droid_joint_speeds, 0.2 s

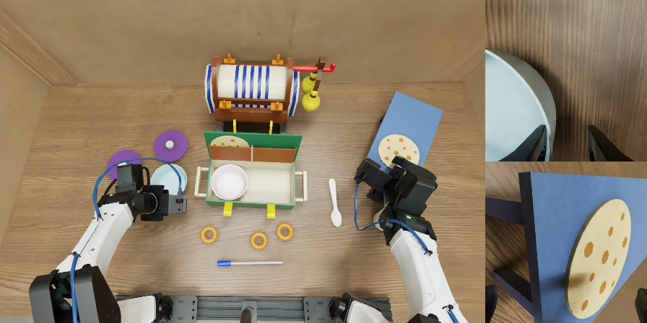R joints -20 81 43 -2 6 -84, 367 -399 145, 68 -36 -64, 56 -31 77, 91. L joints 10 93 50 -35 11 99, 303 264 43, 21 -17 -96, -98 0 -21, 27. Camera 148 -5 869, 33 3 -94, 0 -100 -3

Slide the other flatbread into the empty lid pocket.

[0.00, -0.01, 0.01, -0.02, 0.01, 0.00, 0.02, 0.00, 0.00, 0.00, 0.00, 0.00, 0.00, 0.71]
